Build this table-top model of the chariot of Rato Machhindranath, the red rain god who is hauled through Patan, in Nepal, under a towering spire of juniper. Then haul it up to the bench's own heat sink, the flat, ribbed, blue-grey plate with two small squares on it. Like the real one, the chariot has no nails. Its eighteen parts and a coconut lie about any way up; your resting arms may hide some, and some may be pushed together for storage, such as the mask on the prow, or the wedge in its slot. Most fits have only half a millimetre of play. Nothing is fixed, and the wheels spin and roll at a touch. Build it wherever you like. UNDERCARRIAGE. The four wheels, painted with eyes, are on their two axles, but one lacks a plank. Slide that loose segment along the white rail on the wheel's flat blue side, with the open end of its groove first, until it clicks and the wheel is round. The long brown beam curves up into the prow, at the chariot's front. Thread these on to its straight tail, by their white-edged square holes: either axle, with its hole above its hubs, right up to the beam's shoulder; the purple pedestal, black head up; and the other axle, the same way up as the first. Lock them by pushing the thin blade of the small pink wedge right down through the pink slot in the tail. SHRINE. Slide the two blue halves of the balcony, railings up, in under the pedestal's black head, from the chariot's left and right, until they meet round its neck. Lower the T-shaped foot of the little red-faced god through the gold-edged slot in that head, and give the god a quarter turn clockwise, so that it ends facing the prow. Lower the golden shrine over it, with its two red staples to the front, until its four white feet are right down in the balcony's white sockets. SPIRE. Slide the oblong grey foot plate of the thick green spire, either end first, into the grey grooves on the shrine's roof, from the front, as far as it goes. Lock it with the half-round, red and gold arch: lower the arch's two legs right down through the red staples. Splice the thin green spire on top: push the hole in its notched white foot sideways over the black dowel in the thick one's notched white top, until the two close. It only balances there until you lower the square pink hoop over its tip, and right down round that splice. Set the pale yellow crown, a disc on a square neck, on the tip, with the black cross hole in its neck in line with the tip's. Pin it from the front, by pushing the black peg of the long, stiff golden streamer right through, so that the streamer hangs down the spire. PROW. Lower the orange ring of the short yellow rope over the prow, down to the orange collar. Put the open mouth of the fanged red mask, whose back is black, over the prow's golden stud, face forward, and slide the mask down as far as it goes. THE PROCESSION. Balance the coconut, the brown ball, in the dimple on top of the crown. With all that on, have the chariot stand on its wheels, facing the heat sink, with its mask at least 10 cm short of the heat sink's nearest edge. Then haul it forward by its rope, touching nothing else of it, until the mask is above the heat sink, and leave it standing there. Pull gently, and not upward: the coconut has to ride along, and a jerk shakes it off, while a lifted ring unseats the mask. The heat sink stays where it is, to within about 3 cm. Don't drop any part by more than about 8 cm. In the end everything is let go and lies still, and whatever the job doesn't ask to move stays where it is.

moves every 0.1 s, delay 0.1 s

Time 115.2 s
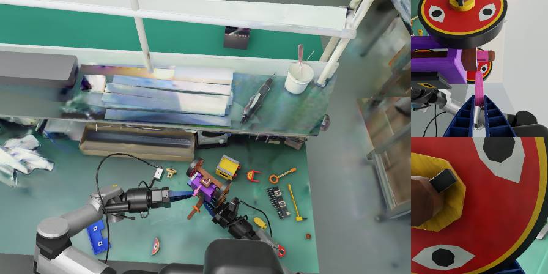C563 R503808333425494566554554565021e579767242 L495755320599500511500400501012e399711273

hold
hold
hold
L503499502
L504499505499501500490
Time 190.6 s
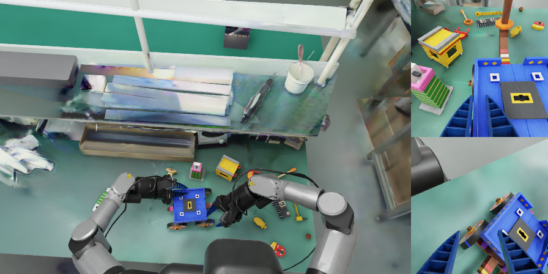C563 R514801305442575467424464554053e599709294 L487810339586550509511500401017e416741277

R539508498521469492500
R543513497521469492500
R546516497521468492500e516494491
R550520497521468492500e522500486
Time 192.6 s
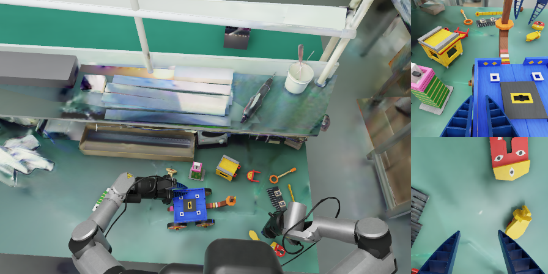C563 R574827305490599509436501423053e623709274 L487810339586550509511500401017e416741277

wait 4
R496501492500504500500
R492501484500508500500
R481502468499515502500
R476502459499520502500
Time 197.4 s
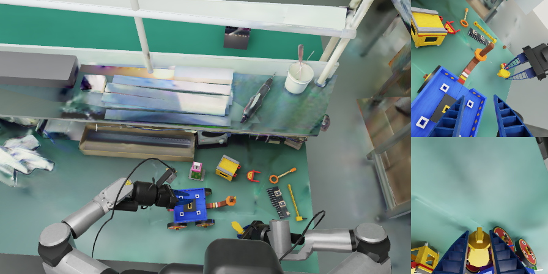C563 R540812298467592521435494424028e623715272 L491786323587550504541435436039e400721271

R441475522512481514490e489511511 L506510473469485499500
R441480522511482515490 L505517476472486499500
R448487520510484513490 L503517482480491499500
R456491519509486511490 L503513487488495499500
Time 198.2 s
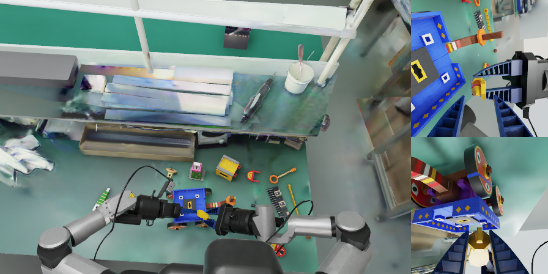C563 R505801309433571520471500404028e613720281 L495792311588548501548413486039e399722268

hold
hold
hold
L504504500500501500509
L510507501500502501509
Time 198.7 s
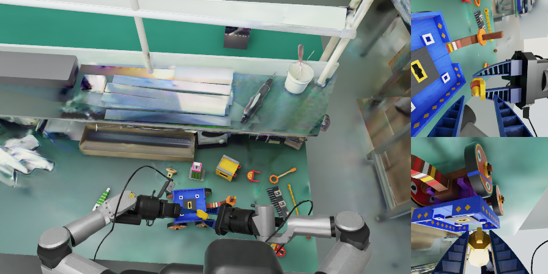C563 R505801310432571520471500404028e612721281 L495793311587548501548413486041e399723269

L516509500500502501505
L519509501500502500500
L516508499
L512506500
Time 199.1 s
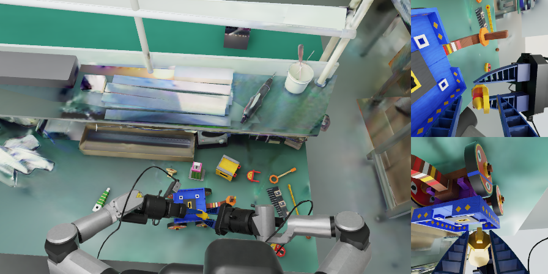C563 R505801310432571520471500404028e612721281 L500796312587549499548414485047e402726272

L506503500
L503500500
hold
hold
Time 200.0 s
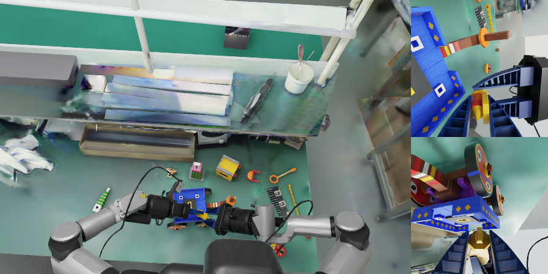C563 R505801310432571520471500404028e612721281 L503798312587549499548414485021e403728273

L500500500500500500489
L500500500500500500489
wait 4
R500499500500500500516
R500499500500500500516
R500500500500500500513
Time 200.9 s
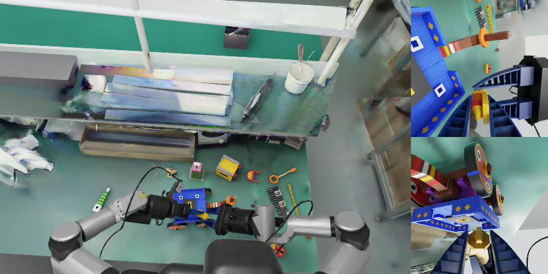C563 R505801310432571520472500404036e612721281 L503798312587549499548414485021e403728273

hold
hold
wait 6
R504497499 L499497501503504502490
R507493498 L497495502506507504490
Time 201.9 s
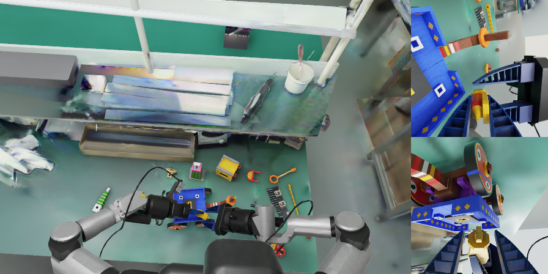C563 R505801310432571521471500404043e613720281 L503798312587550498549414484021e404727274

R514485495 L494490507513514509490
R520478494499499499500 L492488508517520513490
R531474498499497497500 L492487512520523514490
R539471503501496495500 L491490512521524515490
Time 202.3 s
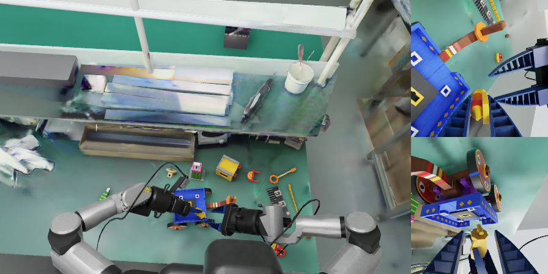C563 R512795308433572519472499404043e617711280 L500794313577563490554427458021e405720280

R549472512501494491500 L490494512522525515490
R554472516500492488500 L490496512522525515490
R559478529500489482500e508468484 L491501511522525515490
R563479533498485479500e509487486 L492503511522525515490e513493513
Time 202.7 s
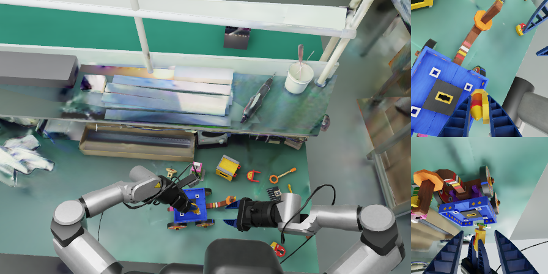C563 R527788311440579514479502402043e617689280 L495793318556582488546458422021e410711287

R546489535495480477500e491498510 L492508510521525515490e514498512
R526500535494477476500e470507532 L494510511520524514490
R497512531496483482500 L495515508516520512490
R479523522498490488500 L496517505512515509490
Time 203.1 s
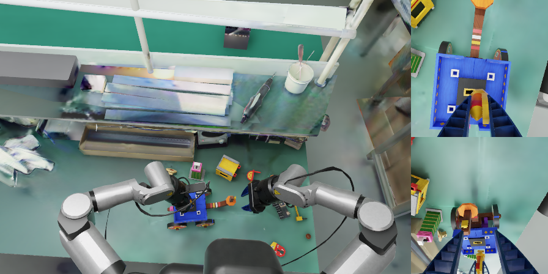C563 R541789323466594500502501400043e612689285 L492797322534594498521491403021e415710292

R483521511499494493500 L497515502507508505490
R489513505500497496500e485515511 L499511500503504502490
R497506502e496510503 L500506500
R497502499 L500502500
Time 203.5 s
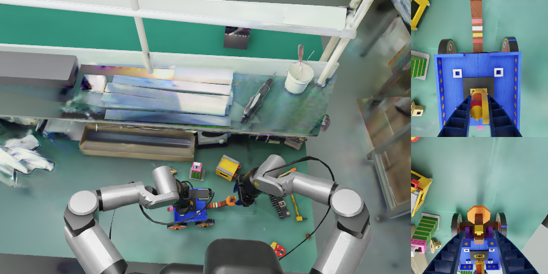C563 R536795328475597498510500400043e601694293 L491802323527596504510501400021e417711294

hold
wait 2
R498506499
R498511499
R497517500
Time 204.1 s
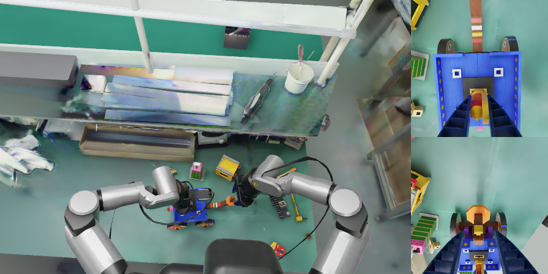C563 R535797328475597497510500401043e600696294 L490803323527596504509501400021e417711294

R497521500
R497518500
R498514500e499515500
R499507501e501510499
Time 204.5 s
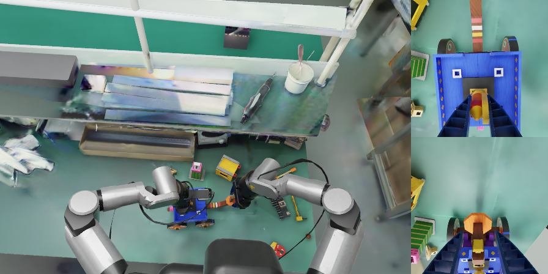C563 R534804328475597497510500401043e598700295 L490803323527596504509501400021e417711294

R498503499
R499500500
hold
hold
R500499500500500500465
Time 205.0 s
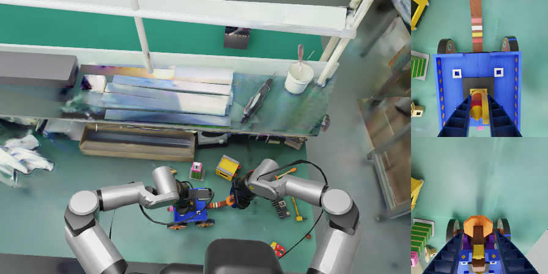C563 R533805328475597497510500401043e598702295 L490803323527596504510501400021e417711294

R500500500500500500465
R500500500500500500477
R500500500500500500495
R500500500500500500495
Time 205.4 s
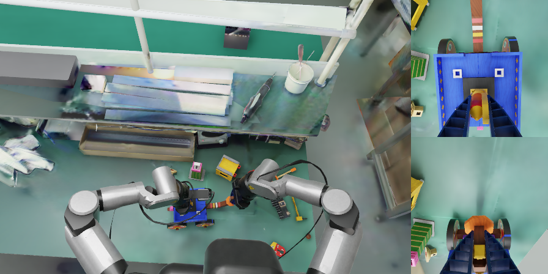C563 R533805328475597497510500401014e598702295 L490802323527596504510501400021e417711294

R500500500500500500495
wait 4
L500501500500501501490
L501502500501502502490
L501505501
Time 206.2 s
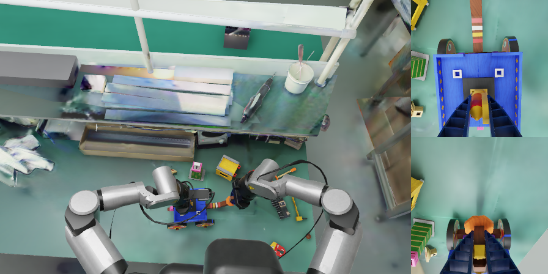C563 R533805328475597497510500401014e598702295 L491803324527596504509501400021e418711294

L500507500
L499507500
L499506499
L499503500
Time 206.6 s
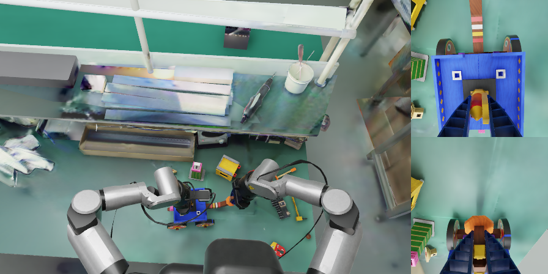C563 R533805328475597497510500401014e598702295 L491805324526596504508502400021e419712295

hold
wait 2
L500503500
L500504500500501499490
L500505500
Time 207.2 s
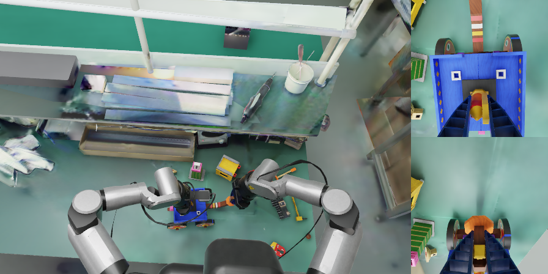C563 R533805328475597497510500401014e598702295 L491806324526596504507502400021e419713295

L499505500
L499503500
hold
hold
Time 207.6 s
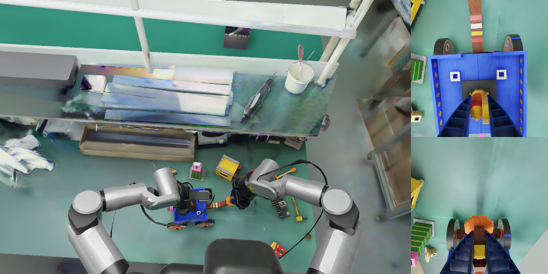C563 R534805328475597497510500401014e598702295 L491807324527596504507502400021e419713295

hold
L500501500499503499490
L500501500499505498490
L500501499499512499490
L500501499499518499490
L499501499499520500490
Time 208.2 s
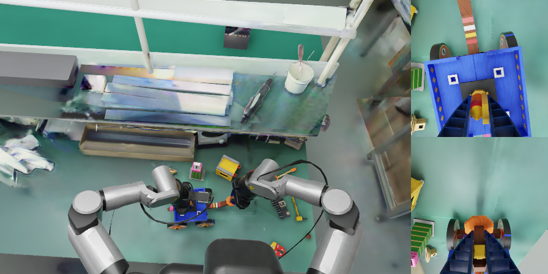C563 R534805328475597497510500401014e598702295 L491807324529596499492501400021e419714295

L499501499500521500490
L499501499500522500490
L499501499499521500490
L499501499499521501490e510509504
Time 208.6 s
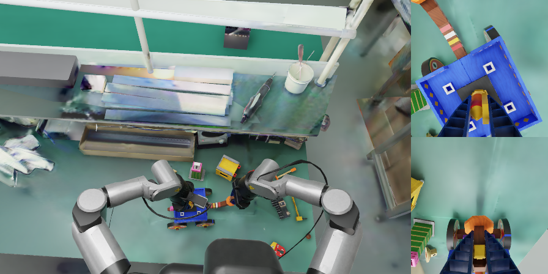C563 R534805328475597497510500401014e598702295 L491807323528596490461501408021e422715296

L499501499500521501490e510510503
L499501499500521500490
L499501499499521499490
L499501499499521500490
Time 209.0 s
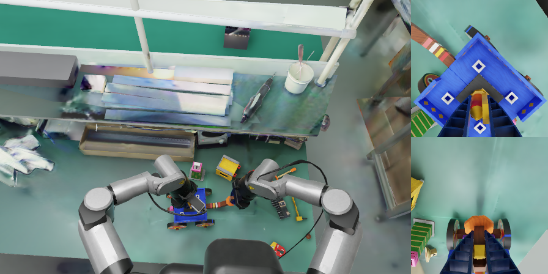C563 R533805328475597497510500401014e598702295 L491807323523596481434501425021e426717298

L499501500500521500490
L499501500500522500490
L499501500500522500490
L499501500500521501490
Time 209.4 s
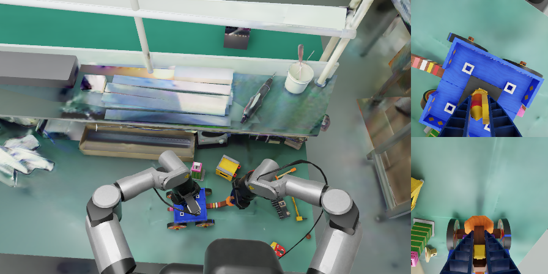C563 R533805328475597497510500401014e598702295 L490807323516595475413502451021e432718301

L499501500500521501490
L499501500500522500490
L499501500500522500490
L499501500500517500490e513490506
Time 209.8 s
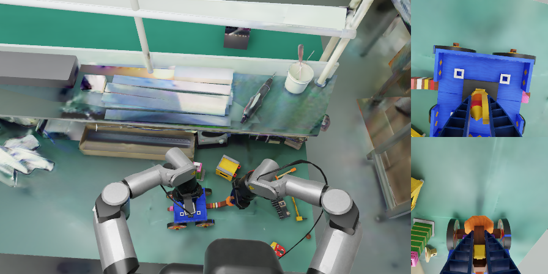C563 R533805328475597497510500401014e598702295 L490807323507595471402502481021e437718303

L499501500500512500490e511488505
L499501500501506501490
hold
hold
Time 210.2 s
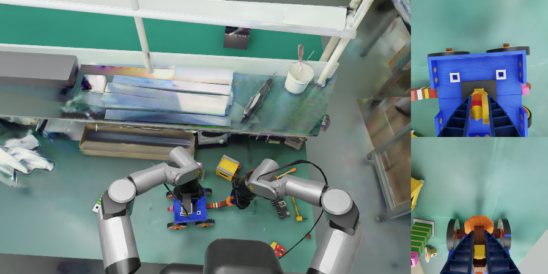C563 R534805328475597497510500401014e598702295 L490807323503595470400502495021e441715305

hold
hold
R500500500500500500514 L499501500500501500514
R500500500500500500514 L499501500500501500514
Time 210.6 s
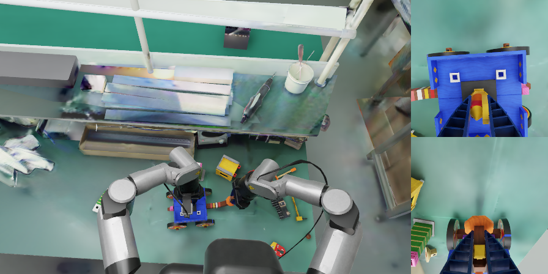C563 R534805328475597497510500401016e598702295 L490807323503596471400502495022e441715305

R500500500500500500510 L500501499500500500511
hold
hold
hold
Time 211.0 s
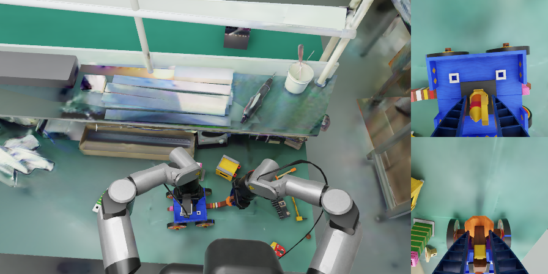C563 R534805328475597497510500401027e598702295 L489807323503596471400501496034e441715305

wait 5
R502495500 L500494502500500500540
R503489500 L500489504500500500540
R506478501 L500477508500500499540
R507470501 L500469511500499499537
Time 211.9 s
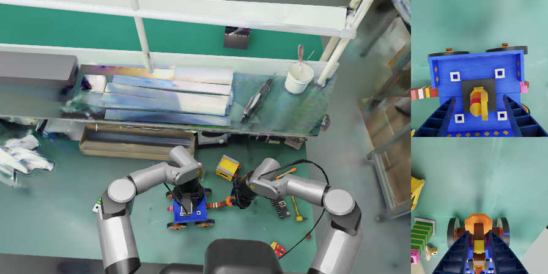C563 R534802328475597497510499400027e600700294 L489804323503595470400502496072e440714305

R509466502500501501500 L505467515499496492525e493478501
R510466501499503502500 L510469516498493485511e486482498
R511474496493510504500e516497489 L512475520496486478500
R511482492488517506500e516505489 L518480519494482471500
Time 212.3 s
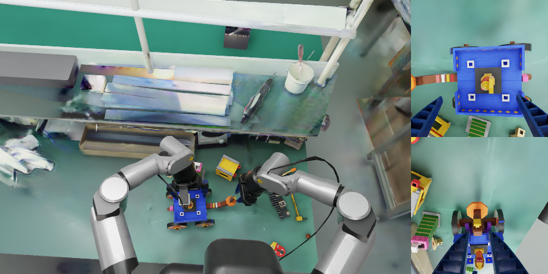C563 R538789327473596495506496400027e605694291 L493792328520593468402517488101e436709304

R512494489482524508500 L518487519493478470500
R513500487479527509500 L518491519492477471500
R515506486478529509500 L519494518492475473500
R515508486479529509500 L518496518491472474500
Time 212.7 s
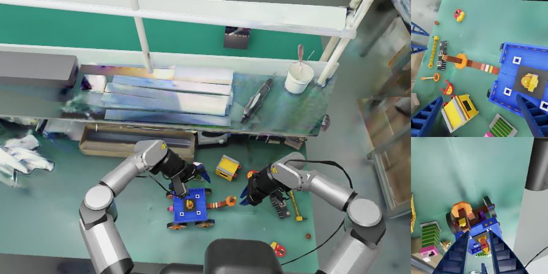C563 R541786322458589482475469408027e611698287 L501786336565571475426553459101e426717298

R515511485479529509500 L517499517489471477500
R515513486478529510500e519524478 L517503517488471479500
R515516486478529510500e518526477 L518505517488470481500
R515518485478529510500 L519508516486468483500
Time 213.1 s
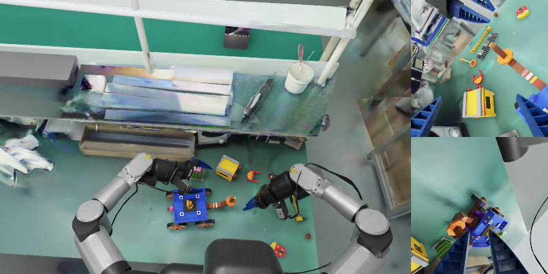C563 R546789316438575477449439439027e618705280 L509785345590543501471563428101e420730289

R515521484478529509500 L519511515485468486500e494535470
R515523484478529509500 L519513514484468488500e500534472
R515525484479527509500 L519515515483468490500
R515527485480526508500 L520519514482469492500
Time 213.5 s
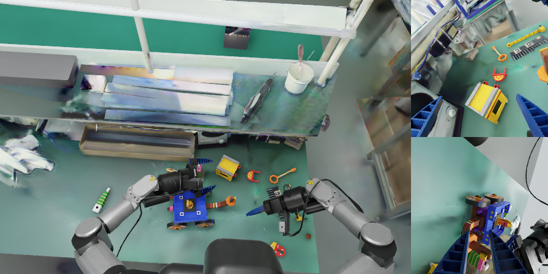C563 R550796311420558485444419484027e624713271 L516789354588529538521547414101e418742280

R511522489485519506500 L521523513480470496500
R508516492489513504500e503516484 L522525513479470498500
R504507497495506502500 L523526514478472501500
R502503498 L524528512477473502500
